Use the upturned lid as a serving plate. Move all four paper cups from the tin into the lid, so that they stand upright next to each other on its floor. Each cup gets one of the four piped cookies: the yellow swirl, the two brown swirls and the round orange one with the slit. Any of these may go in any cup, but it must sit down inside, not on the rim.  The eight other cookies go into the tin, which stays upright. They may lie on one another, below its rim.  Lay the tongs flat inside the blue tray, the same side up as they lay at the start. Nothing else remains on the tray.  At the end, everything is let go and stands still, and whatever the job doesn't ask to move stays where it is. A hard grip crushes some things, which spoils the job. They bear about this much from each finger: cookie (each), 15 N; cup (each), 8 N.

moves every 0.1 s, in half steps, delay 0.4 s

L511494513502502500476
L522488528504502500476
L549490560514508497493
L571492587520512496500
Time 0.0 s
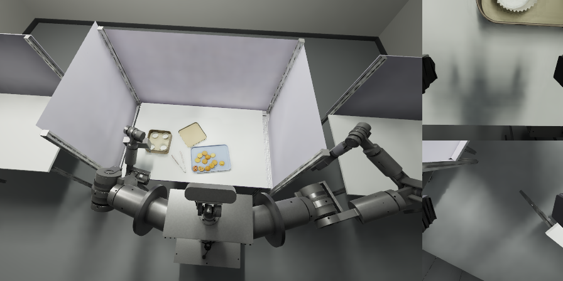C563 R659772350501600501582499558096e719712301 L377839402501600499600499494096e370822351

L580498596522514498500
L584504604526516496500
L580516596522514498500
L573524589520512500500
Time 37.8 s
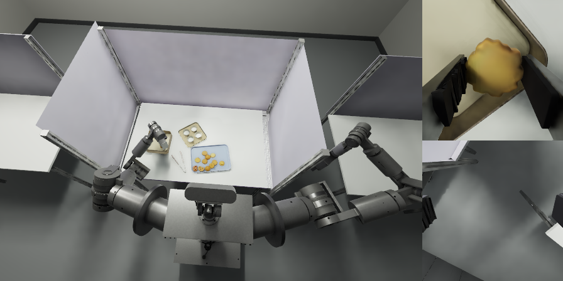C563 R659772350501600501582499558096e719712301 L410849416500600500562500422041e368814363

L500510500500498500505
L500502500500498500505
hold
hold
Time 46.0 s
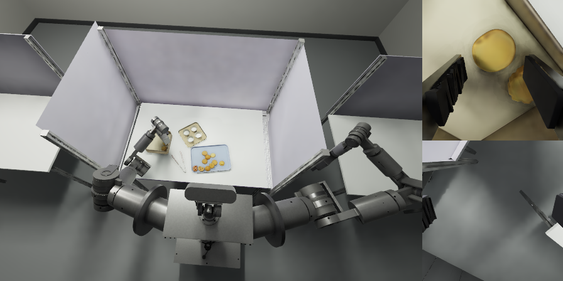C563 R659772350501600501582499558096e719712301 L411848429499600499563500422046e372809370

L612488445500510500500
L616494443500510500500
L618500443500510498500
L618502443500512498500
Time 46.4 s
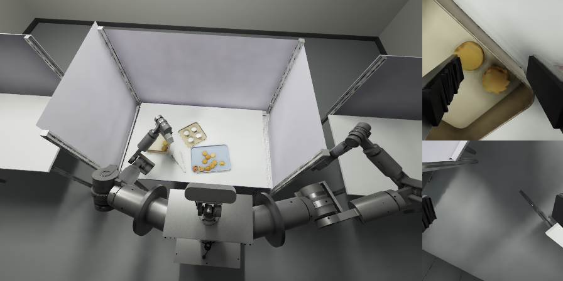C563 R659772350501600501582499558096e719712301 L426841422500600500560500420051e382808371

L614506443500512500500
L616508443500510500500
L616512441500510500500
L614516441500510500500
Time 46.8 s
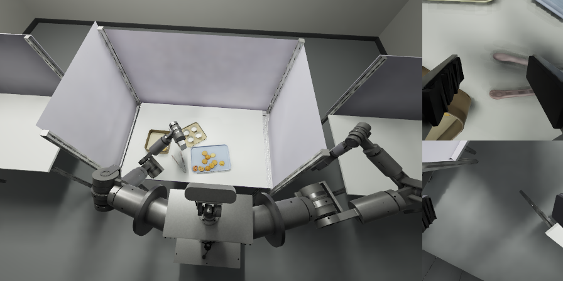C563 R659772350501600501582499558096e719712301 L455841408500600500552500415051e401808367

L604524446500508500500
L595530453500508500500
L562528469
L531522484
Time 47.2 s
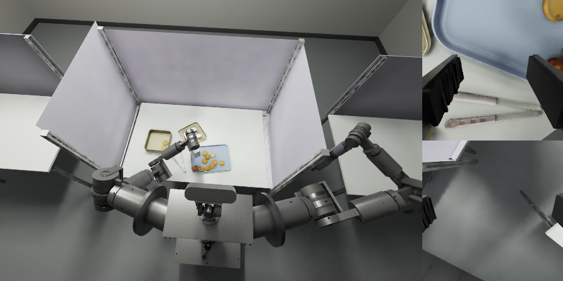C563 R659772350501600501582499558096e719712301 L480845396500600500546500411051e417806362

L511512491
L502502496
hold
hold
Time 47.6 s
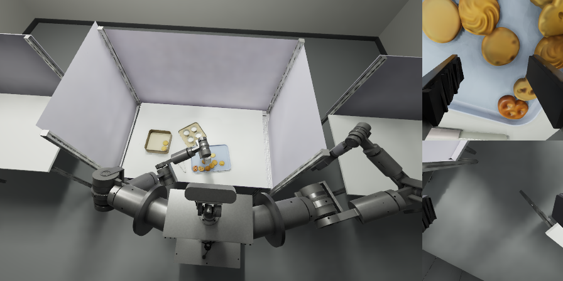C563 R659772350501600501582499558096e719712301 L491850390500600500543500410051e424805358

hold
L500514502
L500530502
L498538500
L498542498
L498530498e487502507
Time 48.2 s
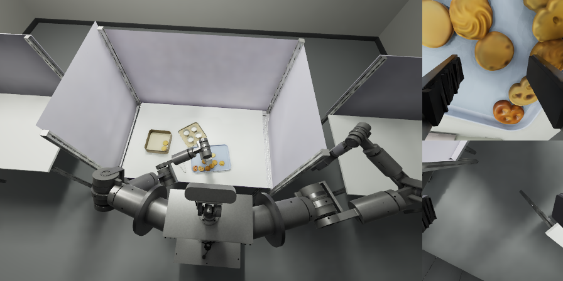C563 R659772350501600501582499558096e719712301 L492851390500600500544500410051e425806357

L498518500e489498513
L496508502500500502487
L498502500500500500487
hold
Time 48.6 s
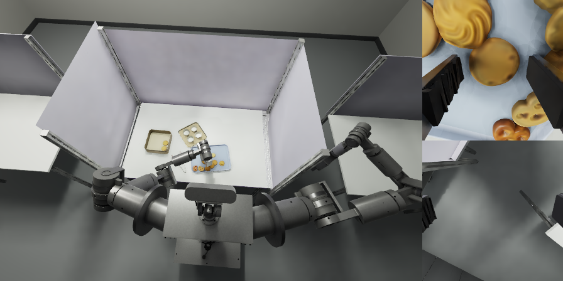C563 R659772350501600501582499558096e719712301 L492859389500600500543500410051e423807356

hold
L500490500
L500480500e497488516
L502462500e500484522
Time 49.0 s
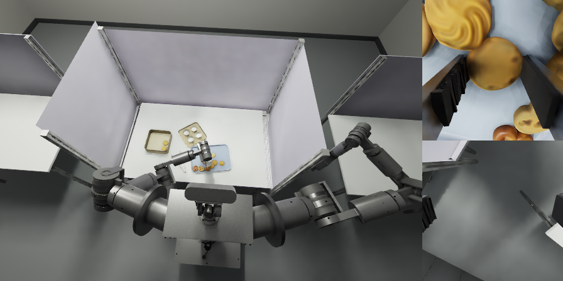C563 R659772350501600501582499558096e719712301 L492860390500600500543500410042e422807357

L498448504
L500458502
L502472500
L502488500
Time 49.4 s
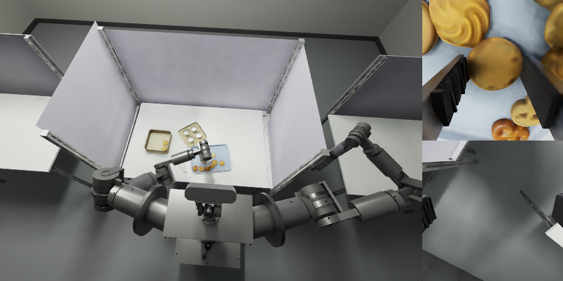C563 R659772350501600501582499558096e719712301 L491856389500600500543500410042e422806359

hold
hold
hold
L491490509
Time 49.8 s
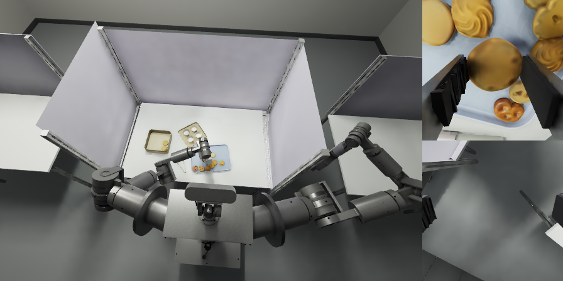C563 R659772350501600501582499558096e719712301 L491849390500600500543500410042e423803361

L479480516
L447476536500496500500
L420474554500494500500
L405478566500492500500
L397482570500490500500
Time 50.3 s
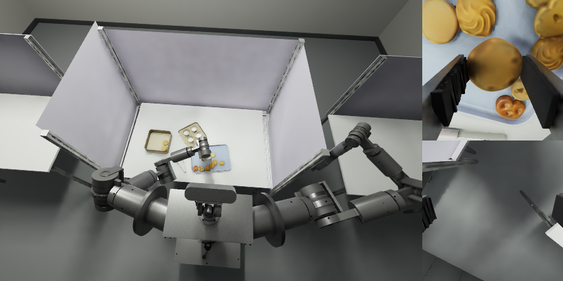C563 R659772350501600501582499558096e719712301 L489847391500600500543500410042e420803363

L393488572500490500500
L393492572500492500500
L391494573500490500500
L389496573502490500500
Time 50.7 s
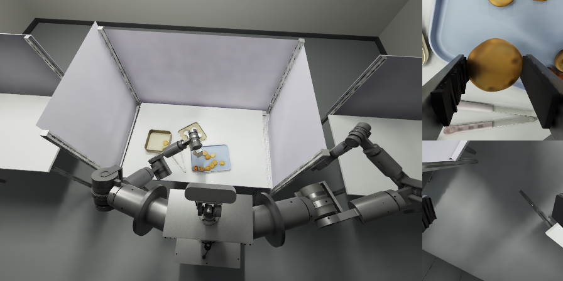C563 R659772350501600501582499558096e719712301 L469842404500600500549500413042e408804369

L391498571502490500500
L391500571500490502500
L393504572500490502500
L393506572500490500500
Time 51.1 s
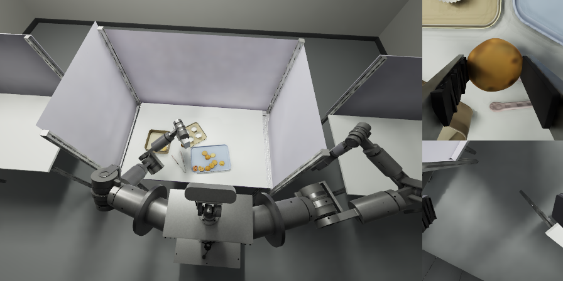C563 R659772350501600501582499558096e719712301 L446841420500600500554500416042e392803375

L410512557500492500500
L427518546500494500500
L460536525
L487550507
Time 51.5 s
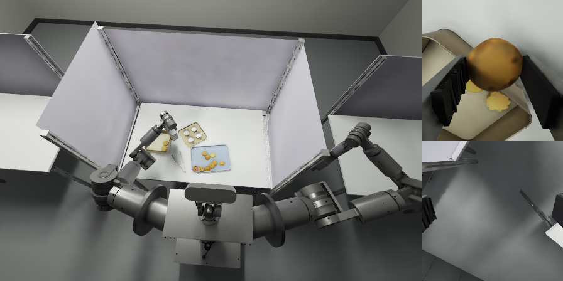C563 R659772350501600501582499558096e719712301 L422841436500600500560500420042e378800379

L496564498
L498574498
L498550498e509518483
L498524498e509512491
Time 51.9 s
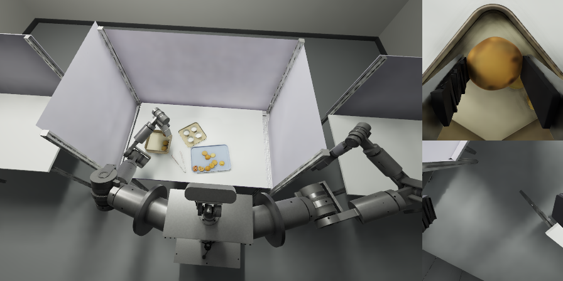C563 R659772350501600501582499558096e719712301 L413851442500600500563500422042e371800379

L502510498500500500505
L500502498500500500505
hold
hold
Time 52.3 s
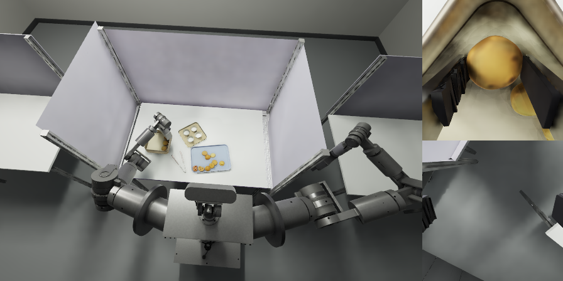C563 R659772350501600501582499558096e719712301 L412860442500600500563500422042e371803376

hold
hold
L500484500
L500468500
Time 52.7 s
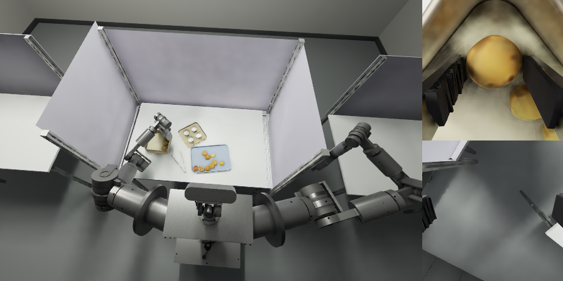C563 R659772350501600501582499558096e719712301 L412859442500600500563500422046e372803376

L500444502
L500426502
L520440496
L537460487500502500500
L572472470500506500500
L603480460500508500500
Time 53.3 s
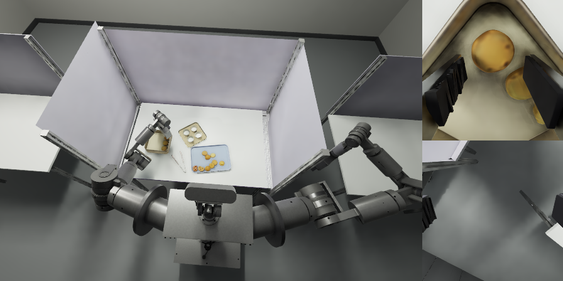C563 R659772350501600501582499558096e719712301 L412849442500600500562500422046e373801378

L615488453500508500500
L619492451500508500500
L619496451500510500500
L619498451500510500500
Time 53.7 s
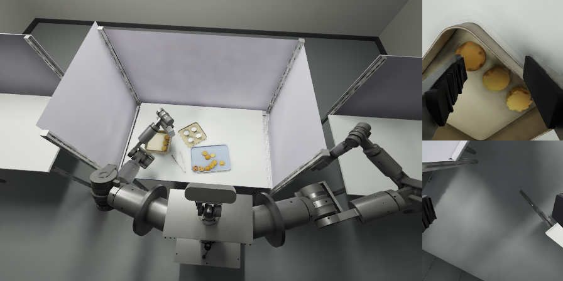C563 R659772350501600501582499558096e719712301 L427842436500600499560500420046e382799380

L619502451500510500500
L619504451500508498500
L617506451500508498500e588490471
L617508451500510500500e590484469
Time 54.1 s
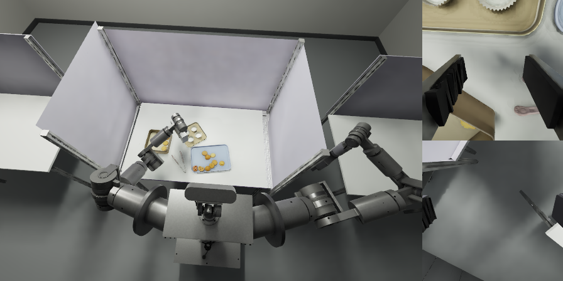C563 R659772350501600501582499558096e719712301 L456841424499600500554500416046e402799377

L618512447500510500500
L616516449500508500500
L607522454500508500500
L595526459500506502500
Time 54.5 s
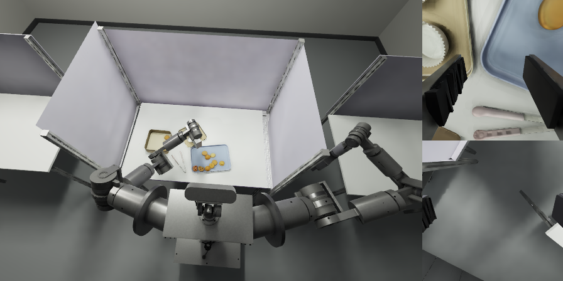C563 R659772350501600501582499558096e719712301 L482843413500600500548499412046e420795371

L564524471
L535520483e516484497
L513512493e500492506
hold
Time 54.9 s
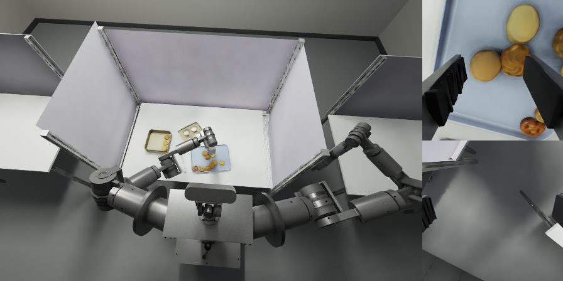C563 R659772350501600501582499558096e719712301 L503848404500600500544500410046e433791366

hold
hold
L500514502
L500528502
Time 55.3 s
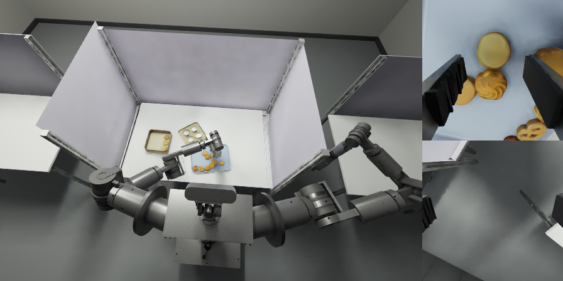C563 R659772350501600501582499558096e719712301 L507850402500600500544500410046e438787364

L500538500
L500542500
L498530498e490504507
L498518498e489500511
L496508504502502500487
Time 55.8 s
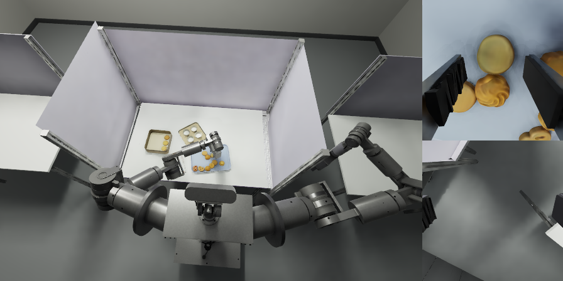C563 R659772350501600501582499558096e719712301 L508856403500600500544500410046e438788364

L500502500500502500487
hold
hold
L500490500e491494515
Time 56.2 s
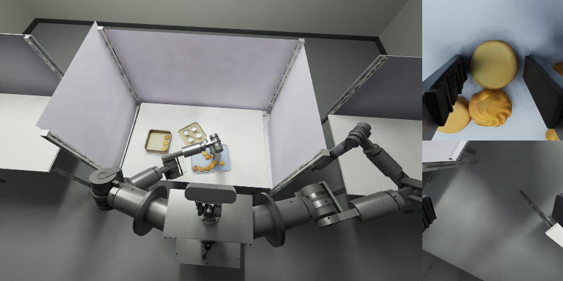C563 R659772350501600501582499558096e719712301 L507860402500600500543500410037e437788364

L500480500e489490519
L498462504
L500448502
L500458502
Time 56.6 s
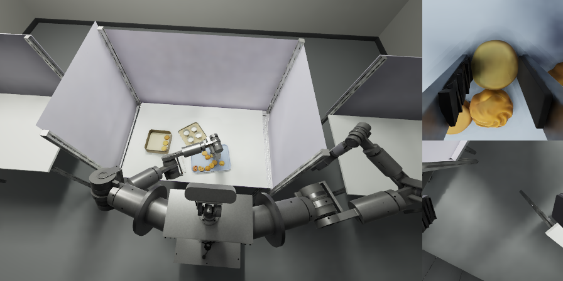C563 R659772350501600501582499558096e719712301 L508859402500600499543499410036e437788365

L500474502
L500488502
Le493496509
Le493496509
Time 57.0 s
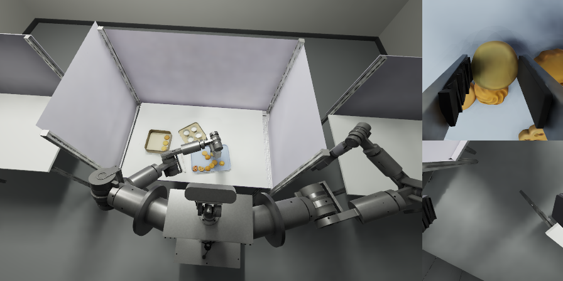C563 R659772350501600501582499558096e719712301 L507851402500600500543500410036e436785368

hold
hold
hold
hold
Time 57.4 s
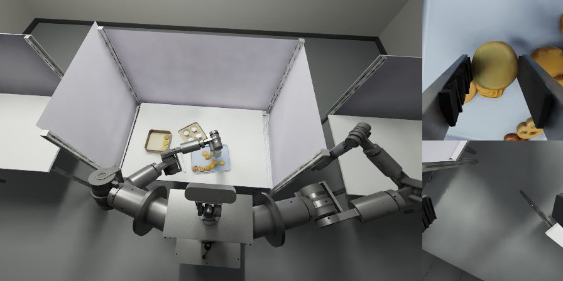C563 R659772350501600501582499558096e719712301 L507849402500600500543500410036e435784370

hold
hold
hold
L488490503
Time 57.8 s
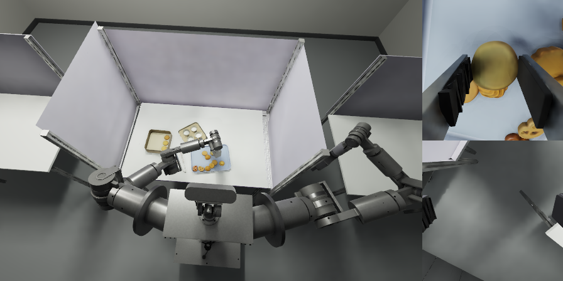C563 R659772350501600501582499558096e719712301 L507849402500600500543500410036e434784371

L474480506
L437474517500496500500
L406470525500494500500
L388476533500492498500
L376482536500492498500
L372488536500492500500
L372492534500490502500
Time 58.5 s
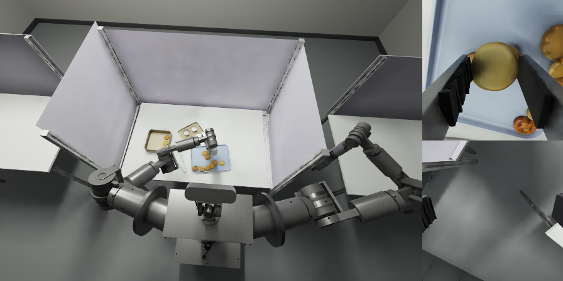C563 R659772350501600501582499558096e719712301 L491842406500600500545500411036e420789376

L372496534500490500500
L374498534500492500500
L374502534500492500500
L370504534500492500500
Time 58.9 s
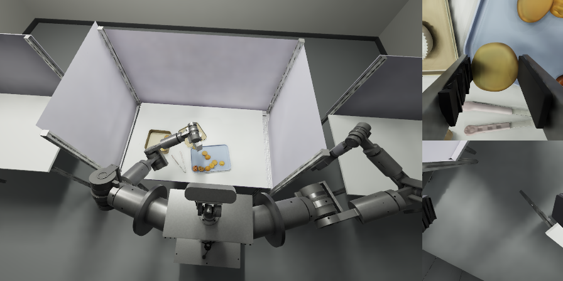C563 R659772350501600501582499558096e719712301 L467840413500600500550500414036e401795380

L372508532500492500500
L370512534500490500500e412516481
L374520532500492500500e418514474
L378530529500492500500
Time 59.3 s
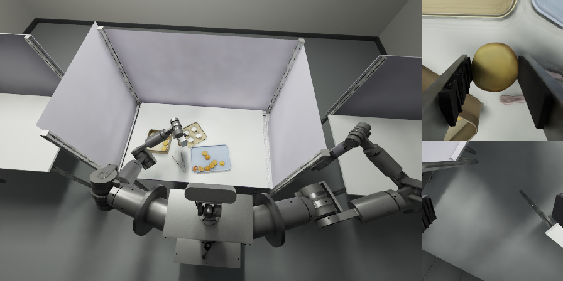C563 R659772350501600501582499558096e719712301 L439840420500600500555500417036e380798380

L386546527500492502500
L402560524500494502500
L443562512
L478562502
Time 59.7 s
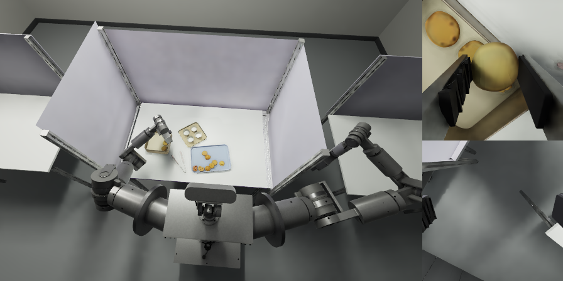C563 R659772350501600501582499558096e719712301 L412844427501600500560500420036e361801376

L492542499
L498522498
L500510500500500500505
L500502498500500500505
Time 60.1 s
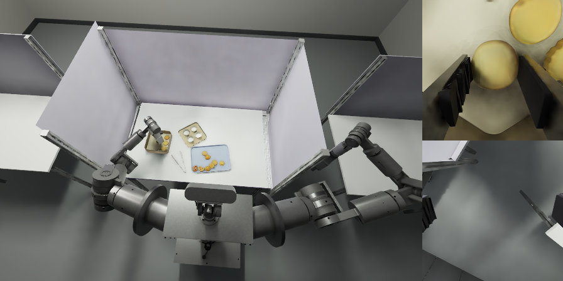C563 R659772350501600501582499558096e719712301 L399857431500600500563500422036e351802371

hold
hold
hold
hold
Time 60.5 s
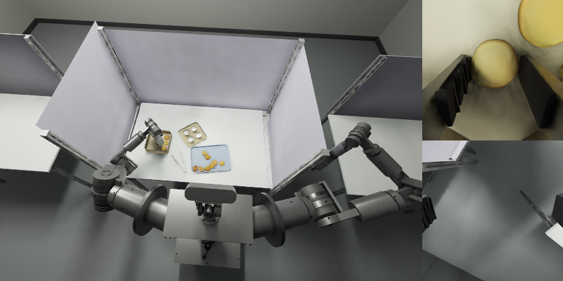C563 R659772350501600501582499558096e719712301 L398860431500600500563500422040e350803370

L500484500
L500468500
L519448492
L537430485
L574440470500504498511
L603454454500506498511
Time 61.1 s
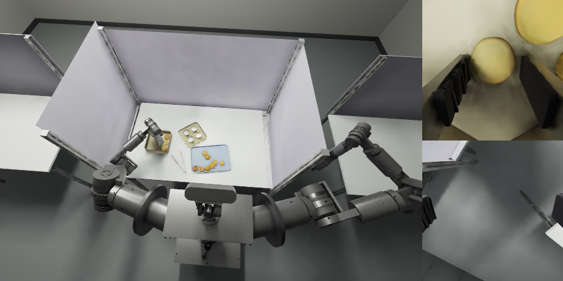C563 R659772350501600501582499558096e719712301 L399855430499600500563500422040e352803371

L614468449
L616478449500504500500
L618484447500506500500
L620490445e604514490
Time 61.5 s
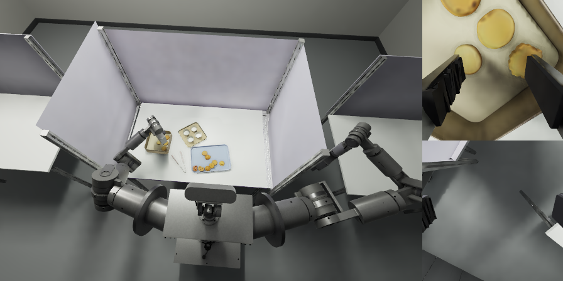C563 R659772350501600501582499558096e719712301 L413844423500600500561500421051e360802374

L620494443500506500500e605514484
L620498443500506500500
L618500445500504498500
L618502445500506498500
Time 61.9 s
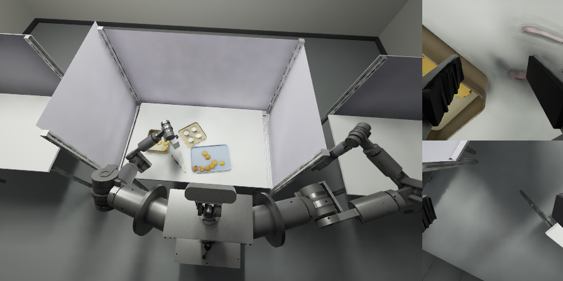C563 R659772350501600501582499558096e719712301 L438840412500600500560500420051e380804375

L618506443500506500500
L618508443
L618512443500506500500
L618516443500506500500
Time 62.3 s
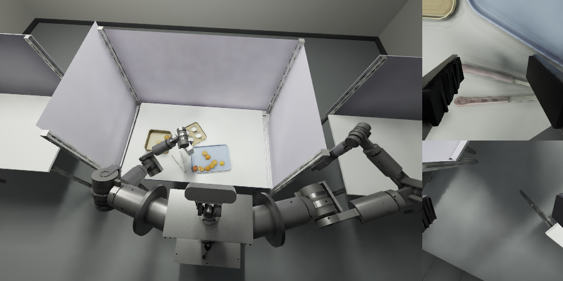C563 R659772350501600501582499558096e719712301 L464840400500600500556500417051e401804371

L604524450
L595528453500504500500
L564526467
L533520481
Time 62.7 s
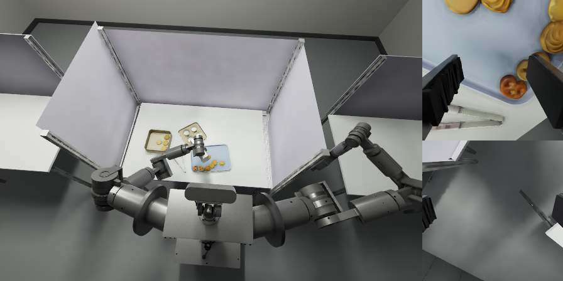C563 R659772350501600501582499558096e719712301 L490844388500600500554500416051e420801366

L513512493
L504502498
hold
hold
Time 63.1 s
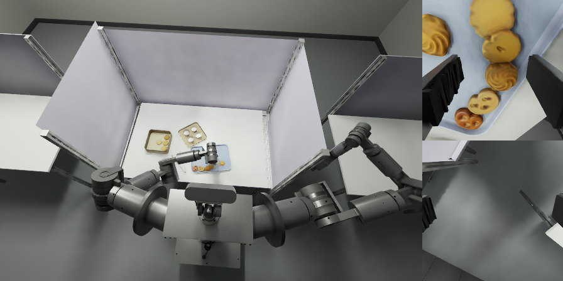C563 R659772350501600501582499558096e719712301 L505849380500600500553500415051e431798360

hold
L500514500
L498530500
L498538500
L498542500
L498530500e489502509
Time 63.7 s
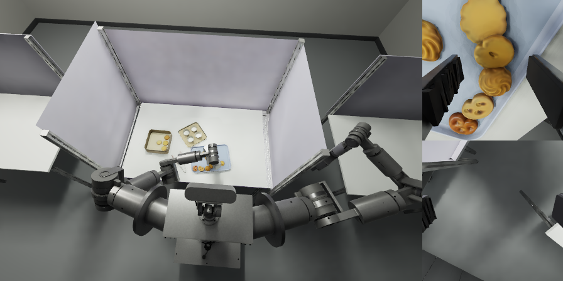C563 R659772350501600501582499558096e719712301 L505851380500600500553500415051e431799359

L498518500e491496513
L498508502500500500486
L500502500500500500486
hold
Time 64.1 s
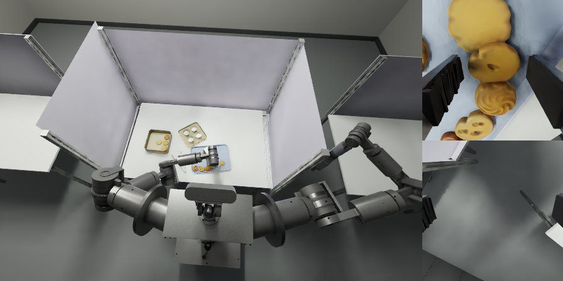C563 R659772350501600501582499558096e719712301 L505859380500600499552500415051e430800358

hold
L500490500e495490516
L500480500e496486520
L498462504
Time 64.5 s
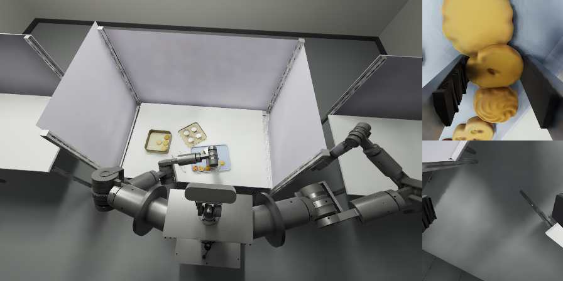C563 R659772350501600501582499558096e719712301 L505860380500600500552500415040e429799361

L500448502
L502458502
L502472500
L500488500
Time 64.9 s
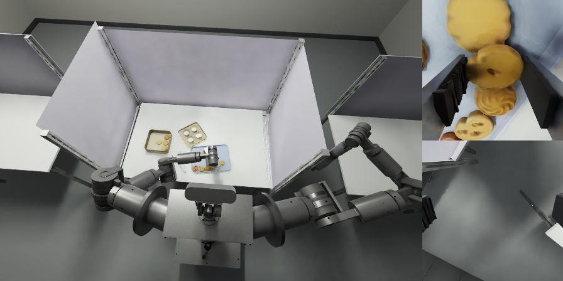C563 R659772350501600501582499558096e719712301 L505855380500600500552500415040e429797362

Le497494508
Le499494508
hold
hold
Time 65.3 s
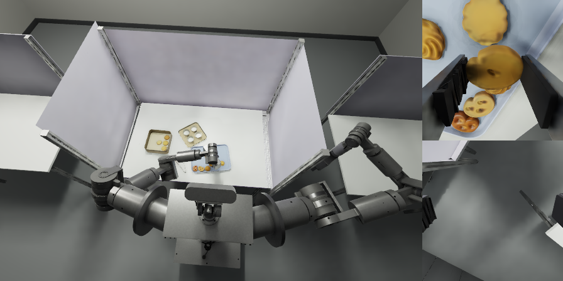C563 R659772350501600501582499558096e719712301 L505849380500600500552500415040e430795364

hold
hold
hold
L491496513
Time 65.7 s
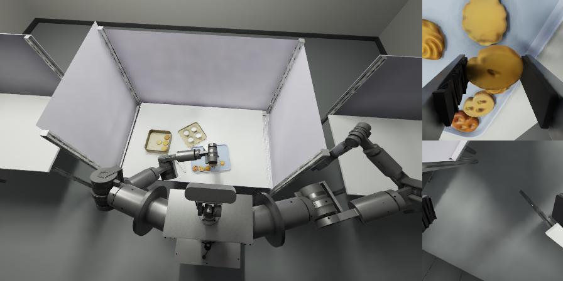C563 R659772350501600501582499558096e719712301 L505848381500600500552500415040e428794366

L482492525
L460490555
L442490581
L431492596
L426494604
L424498606
L424498604
